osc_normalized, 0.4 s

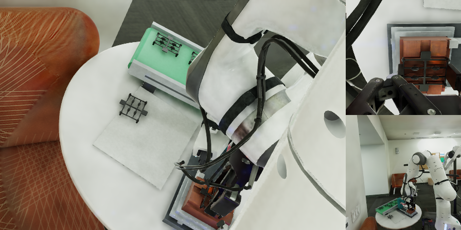R 291 -285 70, -1 0 -100, 77 -64 0, 62. Camera 0 197 702, 52 -50 -69, -30 -86 40

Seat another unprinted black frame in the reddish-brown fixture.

[0.008, 0.004, -0.032, 0.006, -0.001, -0.001, 0.51]
